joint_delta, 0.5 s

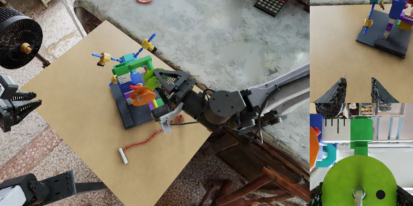R joints 88 76 32 43 55 -87, 153 -63 251, 85 53 -1, 3 -2 100, 65. L joints -4 55 56 -58 44 47, 210 270 240, 34 -72 -61, -90 -43 0, 29. Camera -83 15 709, 36 -10 -93, -32 -95 -2

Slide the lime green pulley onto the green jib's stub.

R483513505514523494494 L500500500500500500501
